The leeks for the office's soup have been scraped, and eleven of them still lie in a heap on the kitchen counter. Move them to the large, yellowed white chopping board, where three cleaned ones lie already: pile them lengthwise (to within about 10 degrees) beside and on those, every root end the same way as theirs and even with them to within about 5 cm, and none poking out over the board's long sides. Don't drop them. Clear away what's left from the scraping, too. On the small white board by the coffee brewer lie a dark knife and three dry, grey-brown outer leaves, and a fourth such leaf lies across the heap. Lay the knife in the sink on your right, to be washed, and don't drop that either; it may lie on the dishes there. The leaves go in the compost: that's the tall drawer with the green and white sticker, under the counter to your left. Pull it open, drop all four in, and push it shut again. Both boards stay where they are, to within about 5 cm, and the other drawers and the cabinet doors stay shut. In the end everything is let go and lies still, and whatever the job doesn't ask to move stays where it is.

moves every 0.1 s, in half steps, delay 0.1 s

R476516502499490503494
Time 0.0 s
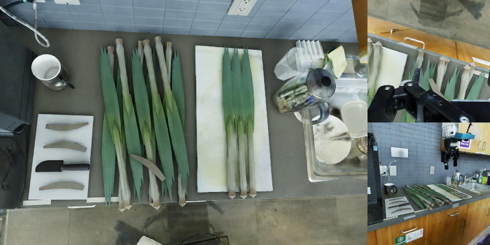C577 R507644206519598501405518474087e560574106

R454534502499480503494
R431550503498472505486
R420560502497468506491
R416564504497466506493
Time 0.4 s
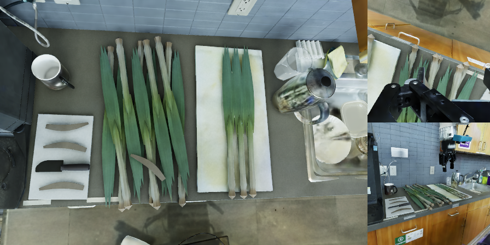C577 R500649206517598503409517463071e559573109

R438546504496474505500
R438544504496474505490
R433546506497470506491
R421550506499466507493
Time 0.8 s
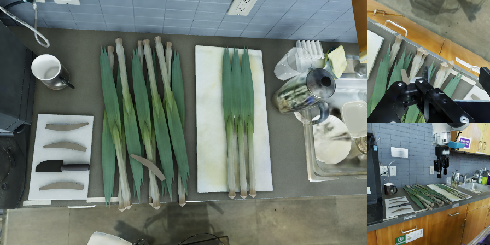C577 R490656207515599504414515451061e557571115

R438540504498474505500
R439544501498474505491
R437548505500472504492
R429554507501468506494
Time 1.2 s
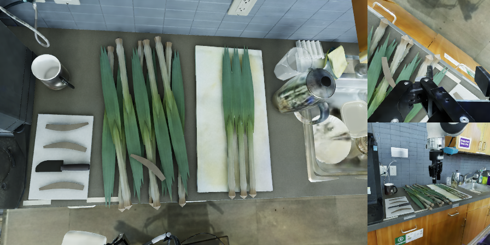C577 R480663207512599506422513439053e555570121

R426564506505464504494
R430570508506464503493
R438568508507466501495
R444572510511466499495
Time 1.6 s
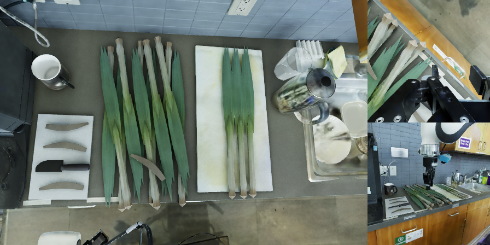C577 R469673207509599509433513427046e551569128

R447574510515464499495
R453568509513468500500
R458572507518468499500
R461578507520466499500
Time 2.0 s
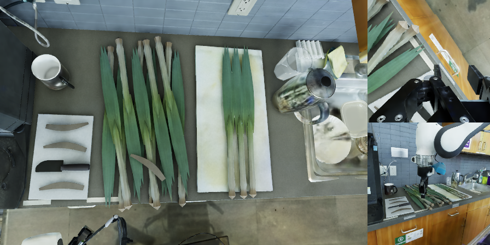C577 R462683208507598517446518418041e546569135

R469568505520472499500
R472576503521474498495
R473580505526474497495
R479572507524478498500
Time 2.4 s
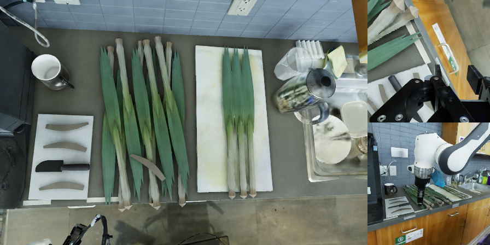C577 R457694209505595530460530413036e542570142

R478580505522478499500
R476582506524476498500
R477574508521480498500
R474580503520480496500
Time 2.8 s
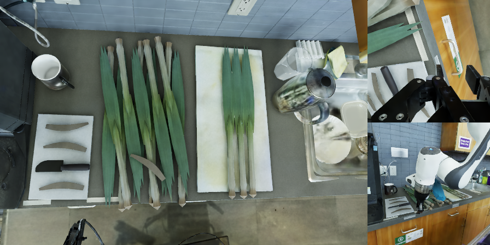C577 R455706209504590544473543414036e537572151

R466582505524478494500
R465570507522482495500
R465574512526482493495
R466572516525484491495
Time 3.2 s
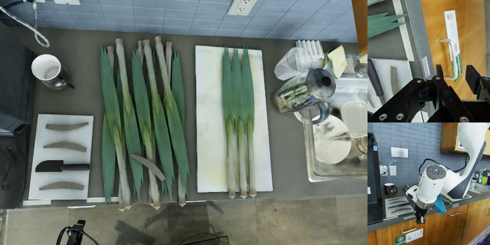C577 R453718208501584554485553417035e530577161

R467570518525484491500
R472550515518490495500
R475542516516492496500
R478534519516492496500
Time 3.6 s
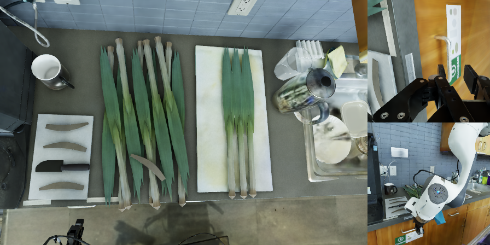C577 R450727208499579561494561421031e522583168

R481530519518492495500
R482528517516494496500
R483524514514496497500
R485520515512496498500
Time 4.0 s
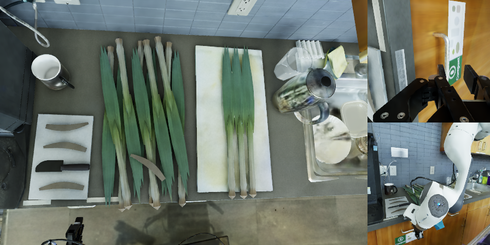C577 R449732208499575566499566425031e518587171

R485518515511496499500
R486516517511496499500
R488516516511496499500
R490510515509498500500
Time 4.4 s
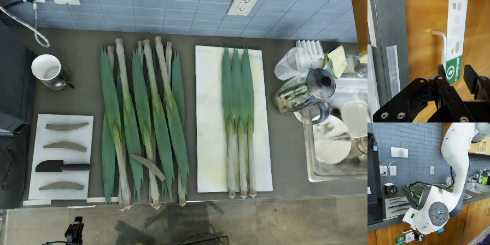C577 R448735208498573568502568427031e515590172

R491504514507500501500
R491500514507500501500
R491496514507500501500
R491496514505500502500
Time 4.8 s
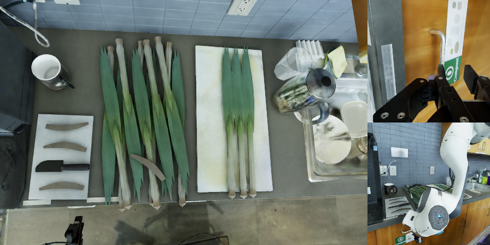C577 R447736208498573569503569427031e514591172

R493496513505500502500
R495498512
R497498506
hold
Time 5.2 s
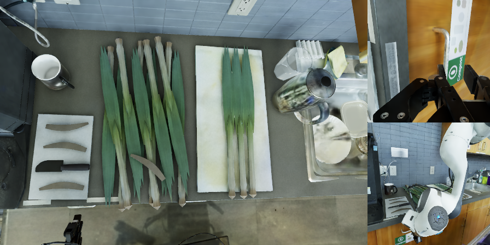C577 R447735210498571570503570429031e513591172

hold
hold
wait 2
R504512516
R504522529
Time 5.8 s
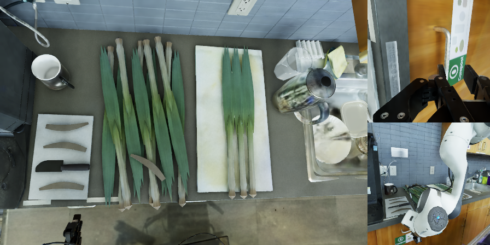C577 R446735210498571571503571429031e513592173

R506530537
R504530529
R501530522
R498526517
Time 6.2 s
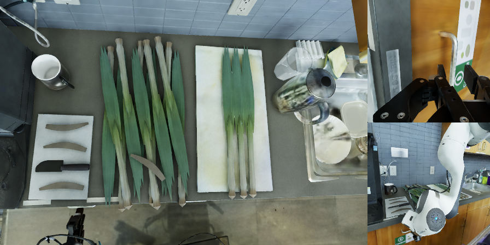C577 R448739216498570572503572430031e512594175

R497522515
R496520514
R497518511
R498518510
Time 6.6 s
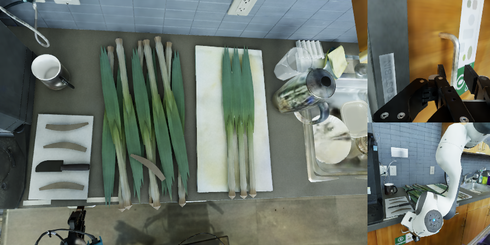C577 R447741218498570572503572431031e511596177

R499520512
R500518509
R498514505
R498510501
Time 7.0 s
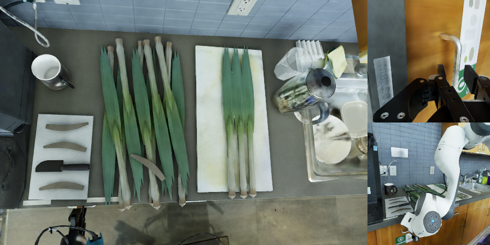C577 R447743220499569572503572431031e510597178

R499506498
R499504498
hold
hold
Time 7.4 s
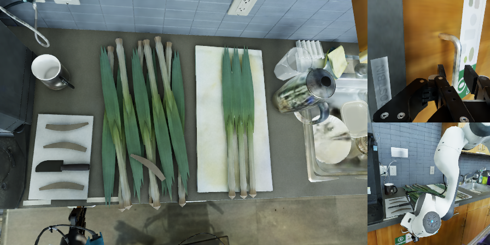C577 R447743220498570572503572430031e510598178

hold
hold
R498500496498500501468
R498498496500500500468
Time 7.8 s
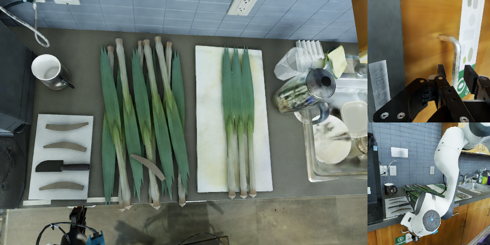C577 R447744220498571570502570429028e511598179

R498498496500500500472
R499498498500500500482
R501498502502500499491
R501498502502500499491
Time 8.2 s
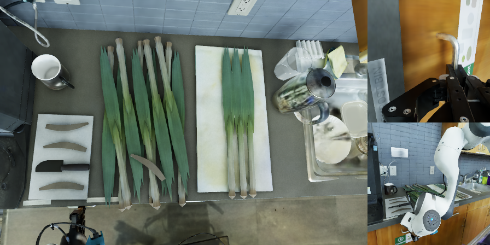C577 R447744220498571570502570429009e511598179

R501498502502500499491
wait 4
R501498486
R502498470
R504498439
R505498411
R504498407
R505498386
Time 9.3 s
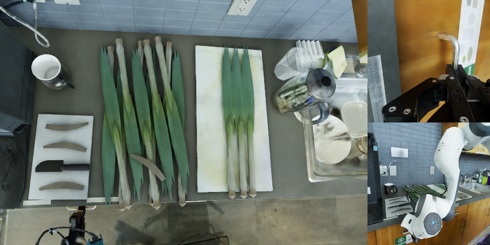C577 R447744216498570572502572430009e510598178

R505498375
R506498388
R505498382
R504498380
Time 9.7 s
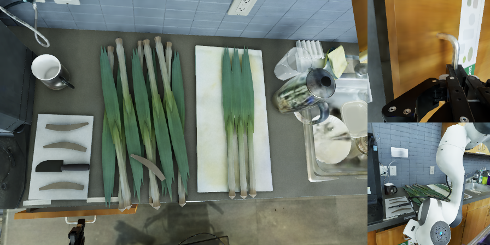C577 R447744203499570572503572431009e508597174

R504498398
R504498398
R504498402
R503498408
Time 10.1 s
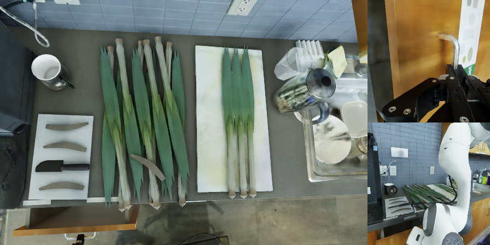C577 R448744191499570572503572430009e505597171

R504498427
R503498435
R503498442
R503498446
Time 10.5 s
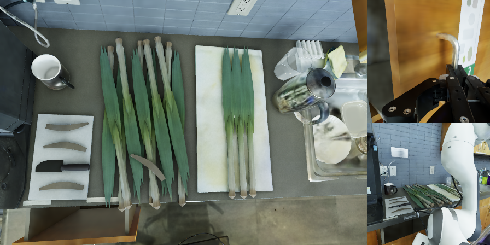C577 R448744183498570571503571430009e504597168

R503498451
R502498453
R502498453
R502498453
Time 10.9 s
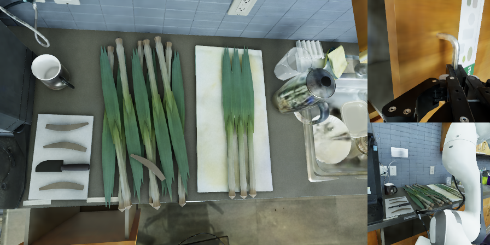C577 R448744180498570571503571430009e503597166

R502498453
R501498456
R502498461
R503498467
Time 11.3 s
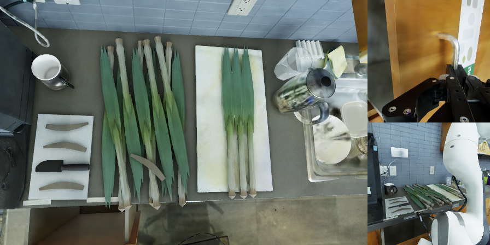C577 R448744177498570571503571430009e502597166

R501498472
R502498474
R501498477
R501498477
R502498478
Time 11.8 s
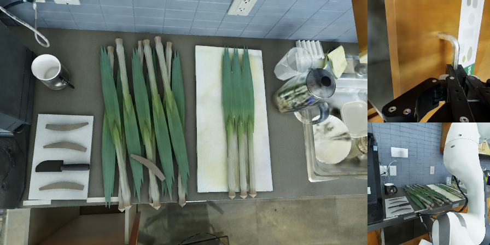C577 R448744176498570571503571430009e502597165

R501500481
R501500488
R500500496
R500500504
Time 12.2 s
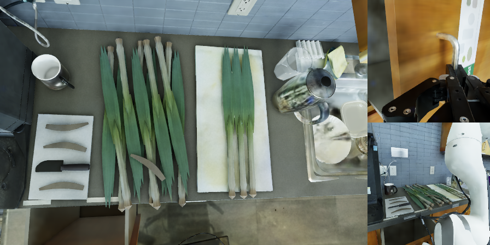C577 R448744172498571571503571430009e501597163

R501500511
R500500513
R500500513
R500500513
R500500513
R500500513
R500500513
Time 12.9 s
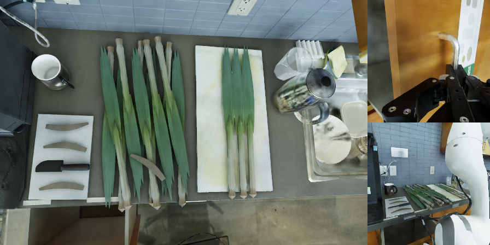C577 R448744172498571571502571429009e501597163

R500500513
R499500512500500500523
R500498509500500500523
R501500506500500500522
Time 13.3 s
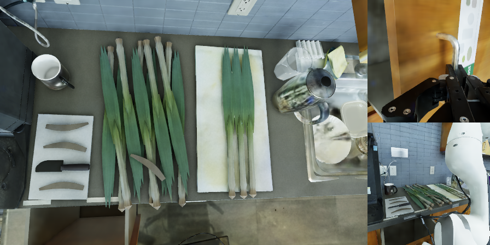C577 R448744174498571571502571429019e502596163

R500500496500498500513
R500500487
R501498488
R501500488
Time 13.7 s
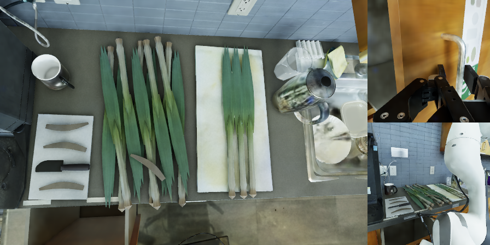C577 R448744175498571570501570429032e502596164

R502500490
R502498492
R503498496
hold
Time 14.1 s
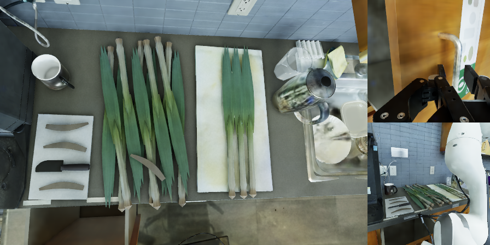C577 R448744173497571570502570429032e502596163

hold
R503470476
R502444449
R505420450490502498500
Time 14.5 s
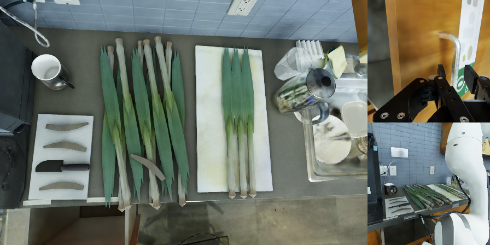C577 R448742171497571570502570429032e504594162

R506402465481502499500
R507380492470502498500
R508366511456502499500
R508370544454502500500
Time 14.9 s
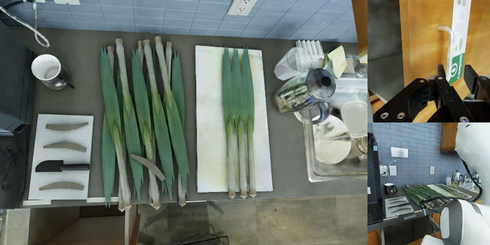C577 R447729164500580560503560420032e514584157

R503378569456500503500
R500408584465500503500
R495436589471500504500
R490456587475500504500
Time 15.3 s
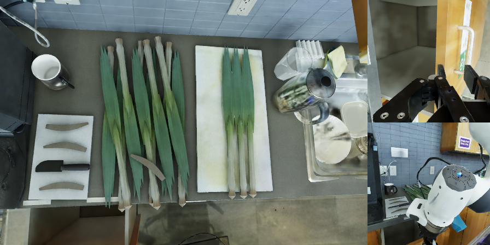C577 R447713176501590543502543410032e531574151

R484468584473500505506
R478470587473500505505
R470468593473500505500
R470474571480500506500
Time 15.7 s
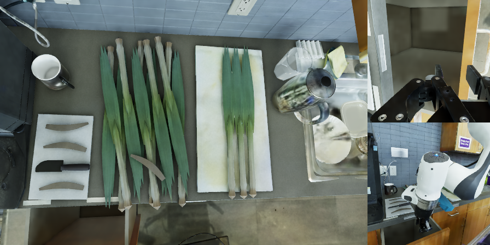C577 R448710188502595532503532405037e535573151

R465474571481500508500
R464476572477500508500
R461474584474502507500
R464482572479502507500
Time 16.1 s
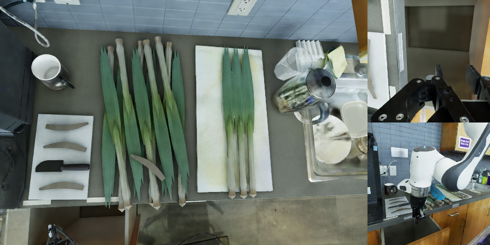C577 R446706198501597525503525403037e536573154

R467486579478502505505
R468492581476502502505
R466490593474504503500
R467492574479504502500
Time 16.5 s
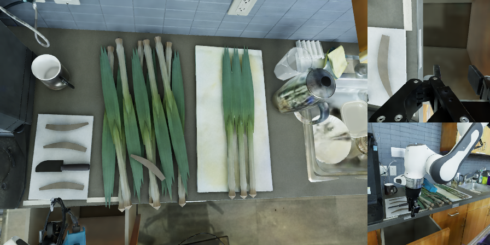C577 R444703209501598517503517402042e536575161

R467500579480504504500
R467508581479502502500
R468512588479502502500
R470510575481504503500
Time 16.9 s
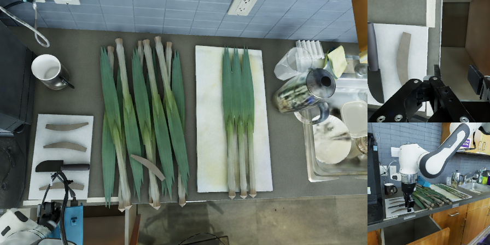C577 R442703220502599511503511401042e535579169

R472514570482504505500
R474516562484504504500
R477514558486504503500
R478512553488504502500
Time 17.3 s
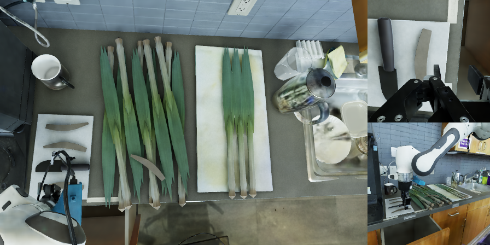C577 R441705228501600506502506400042e534583177

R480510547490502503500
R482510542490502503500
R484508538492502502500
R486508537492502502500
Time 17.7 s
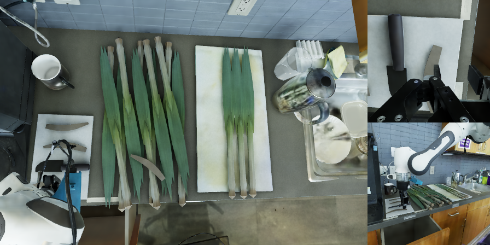C577 R439706232501600503502503400042e533586181

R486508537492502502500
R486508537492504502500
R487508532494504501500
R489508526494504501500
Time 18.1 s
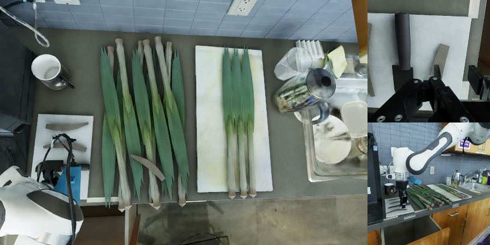C577 R439706235501600502502502400042e533587183

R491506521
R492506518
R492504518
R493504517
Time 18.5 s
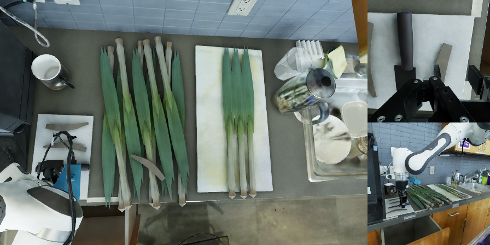C577 R438706236501600501501501400042e533589184

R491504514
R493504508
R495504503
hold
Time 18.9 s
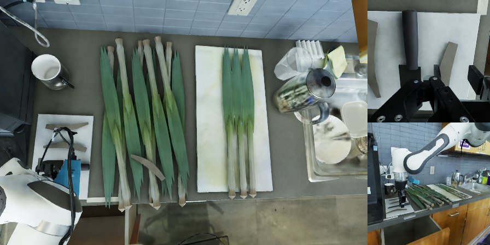C577 R437707237500600499500499400042e532590186

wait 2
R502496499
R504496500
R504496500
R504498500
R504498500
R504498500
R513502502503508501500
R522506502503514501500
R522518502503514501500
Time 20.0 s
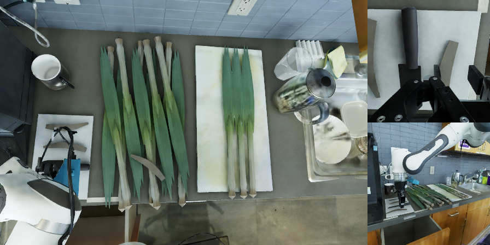C577 R438708238500600499499499400042e532590186

R517526498503512501500
R509532495503508501500
R502532495504506503500
R495526496505504504500
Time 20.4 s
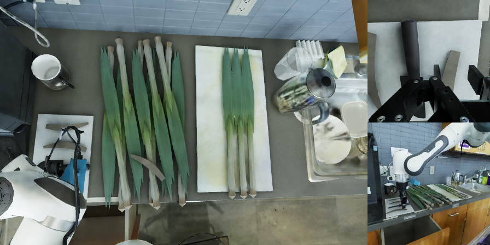C577 R441710238502600498495498400042e532590186

R494526497503504505500
R492528498503504505500
R493532499505504504500
R491534500505504504500
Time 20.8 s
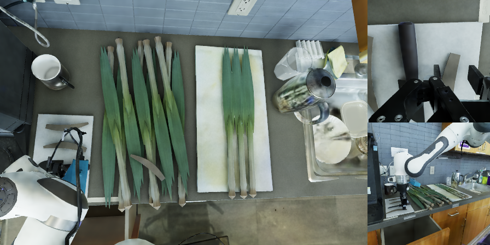C577 R441712238501600498495498400042e532591187

R491532500
R491526500
R491520500
R492516502
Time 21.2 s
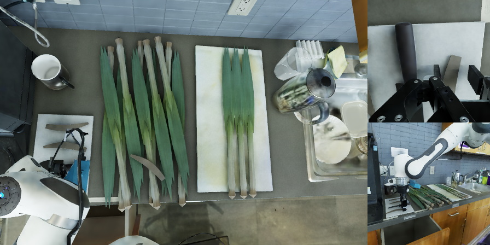C577 R441714237501600498494498400042e531592187

R492514502
R496514500
R497510499
R499506498
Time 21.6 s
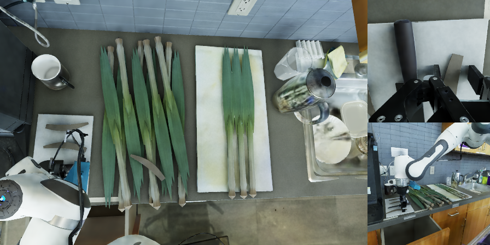C577 R440716238500600500494500400042e531592188

R499504498
R499504498
R499504498
R499504498
R499504498
R499504498
R499504498
R499504498
R499504498
R499504498500500500460
R499504498500500500460
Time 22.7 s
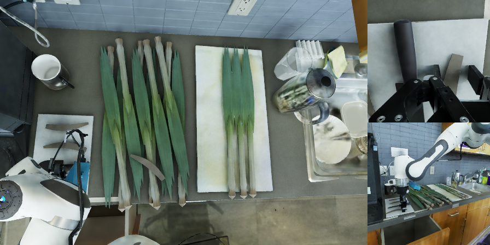C577 R440715237500600500494500400039e531592187

R499504503500500500460
R501506511499502503471
R505506513499502503477
R505506513499502503477
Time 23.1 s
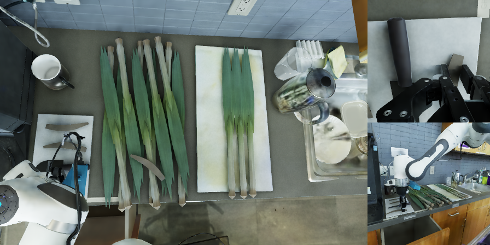C577 R439715236501600500494500400023e531591187

R505506513499502503477
R505506513
R504506512
R505506509
R500500500
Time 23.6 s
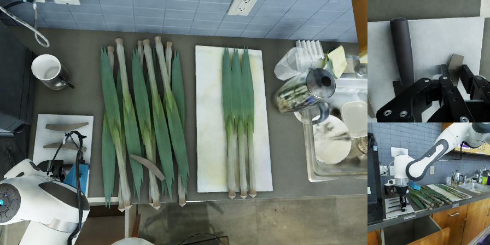C577 R439715237500600500493500400023e531591187

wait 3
R500472500
R500444500
R505434472
R510428438
R516438423
R526462404499494494490
